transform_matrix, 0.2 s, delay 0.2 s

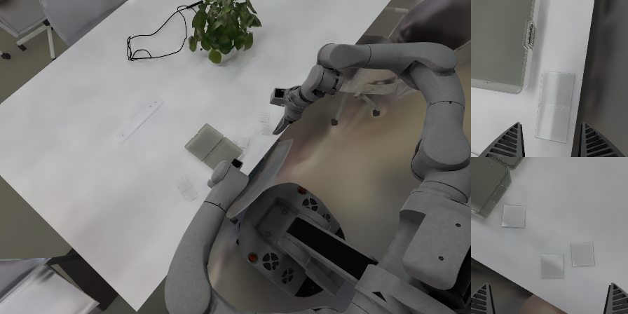R 454 -262 165, 24 6 -97, 49 -87 7, 119. L 449 92 83, 8 -4 -100, -99 -14 -8, 61. Camera 308 199 1093, 18 -23 -96, -78 -63 0
right matrix: 0.835 0.495 0.241 0.454 0.495 -0.866 0.063 -0.262 0.240 0.067 -0.969 0.165; gripper: 0.119
left matrix: 0.141 -0.987 0.082 0.449 -0.989 -0.144 -0.037 0.092 0.049 -0.076 -0.996 0.083; gripper: 0.061

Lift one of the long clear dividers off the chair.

right matrix: 0.836 0.495 0.238 0.452 0.495 -0.867 0.064 -0.261 0.238 0.065 -0.969 0.164
left matrix: 0.068 -0.997 0.024 0.450 -0.998 -0.068 -0.017 0.084 0.019 -0.023 -1.000 0.077
